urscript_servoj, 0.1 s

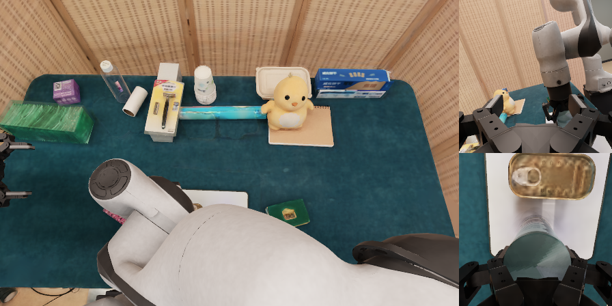R joints 52 12 6 -135 -2 146 101, 269 185 105, -1 0 -100, -100 -7 1, 63. L joints 32 17 27 -122 -46 53 128, 310 408 313, 7 -100 0, -96 -7 -26, 85. Camera 157 -3 856, 37 1 -93, 6 -100 1
servoj([0.9155, 0.2111, 0.0995, -2.3544, -0.0367, 2.5559, 1.7612]) # right
rq_move(67) # right
servoj([0.5669, 0.3050, 0.4720, -2.1355, -0.8069, 0.9262, 2.2299]) # left
rq_move(1) # left

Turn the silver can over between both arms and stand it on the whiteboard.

servoj([0.9164, 0.2188, 0.0988, -2.3480, -0.0363, 2.5567, 1.7600]) # right
rq_move(187) # right
servoj([0.5672, 0.3050, 0.4720, -2.1356, -0.8069, 0.9262, 2.2276]) # left
rq_move(0) # left
